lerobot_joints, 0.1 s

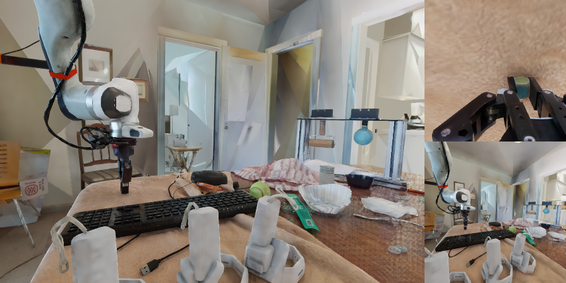R joints 42 27 -5 -125 5 151 45, 445 338 20, 0 0 -100, 20 98 0, 20. Camera 186 -389 246, 65 75 -9, 76 -65 2
{"j1.pos": 42.5, "j2.pos": 27.1, "j3.pos": -5.3, "j4.pos": -125.0, "j5.pos": 4.5, "j6.pos": 151.1, "j7.pos": 45.2, "grip.pos": 23}

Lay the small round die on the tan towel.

{"j1.pos": 42.1, "j2.pos": 26.6, "j3.pos": -5.1, "j4.pos": -125.5, "j5.pos": 4.5, "j6.pos": 151.0, "j7.pos": 44.9, "grip.pos": 0}
